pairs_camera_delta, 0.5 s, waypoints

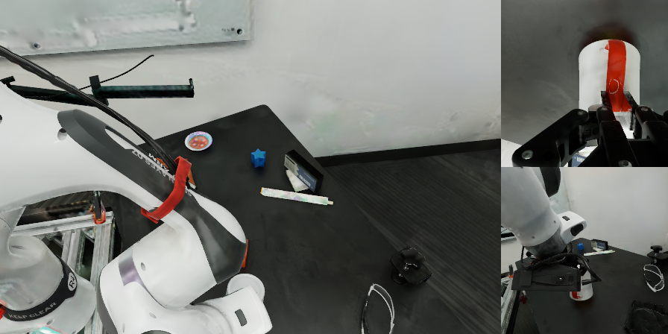R -28 279 647, 17 27 95, -94 -24 24, 17. Camera 784, 0 -67 -74

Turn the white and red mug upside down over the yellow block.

position x=-4 y=+20 z=+1 rotation rx=+8.1 ry=+0.8 rz=-1.6 grip=-17
